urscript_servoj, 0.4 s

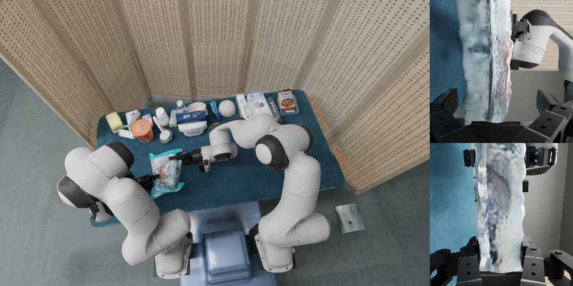R joints 0 35 33 -128 104 118 62, 382 239 146, -11 99 -6, 1 6 100, 36. L joints 29 23 25 -147 -55 76 41, 279 292 154, 27 -96 -1, 1 0 100, 85. Camera -96 45 1225, 47 -2 -88, -5 -100 0
servoj([0.0011, 0.6112, 0.5754, -2.2256, 1.8185, 2.0531, 1.0782]) # right
rq_move(148) # right
servoj([0.5029, 0.4089, 0.4284, -2.5611, -0.9648, 1.3222, 0.7096]) # left
rq_move(1) # left

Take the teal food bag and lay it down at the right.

servoj([-0.0047, 0.6085, 0.5752, -2.2282, 1.8191, 2.0497, 1.0822]) # right
rq_move(254) # right
servoj([0.5023, 0.4054, 0.4302, -2.5626, -0.9617, 1.3464, 0.7105]) # left
